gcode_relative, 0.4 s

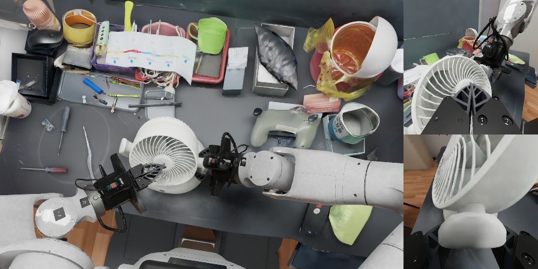R 252 26 74, 4 68 -73, 100 -6 0, 41. L 221 119 176, 57 -70 -42, -78 -63 -1, 0. Camera 159 9 1038, 18 3 -98, 15 -99 0

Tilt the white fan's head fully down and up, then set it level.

T1 G91 G1 X0.0 Y0.0 Z0.0 A0.0 B0.0 C0.0 S0.0
T2 G91 G1 X-14.2 Y-2.3 Z-13.1 A0.1 B0.3 C5.4 S0.0
